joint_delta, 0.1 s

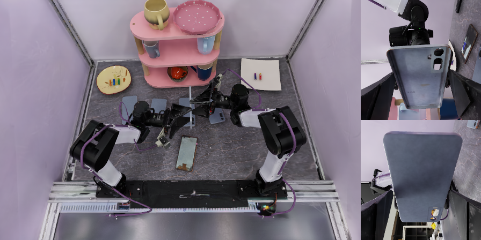R joints 18 103 44 56 -61 87, 306 -22 202, 17 99 0, 2 0 -100, 85. L joints -27 95 32 61 71 93, 259 2 199, -15 -99 0, 2 -1 -100, 80. Camera -166 -2 989, 46 4 -89, 0 -100 -4

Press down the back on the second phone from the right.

R508500499493501488501 L500500500500500500487
